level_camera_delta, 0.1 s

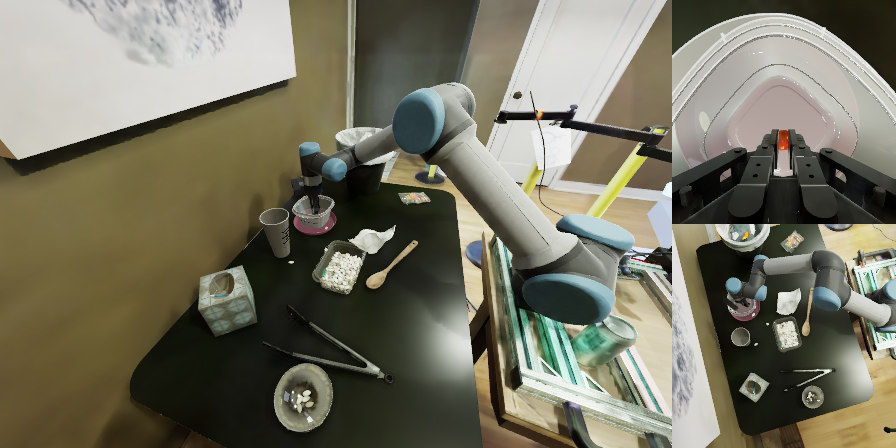R -105 600 859, 0 100 1, -28 -1 96, 9. Camera 643, -1 61 79, 100 2 0

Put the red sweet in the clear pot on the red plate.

R503505500499500500512
